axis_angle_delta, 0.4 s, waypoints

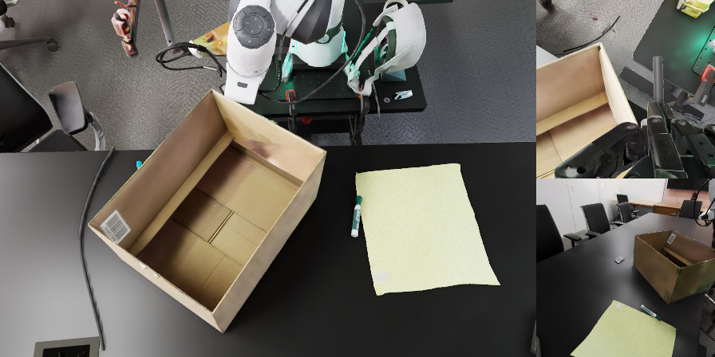R 320 -226 318, -37 -11 -92, -52 84 10, 5. Camera 1000 -174 1149, -46 0 -89, 2 100 -1

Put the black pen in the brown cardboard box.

position: 9.5 -2.7 -2.8; rotation: -0.04 0.13 -0.99 16.1; gripper: 0.0
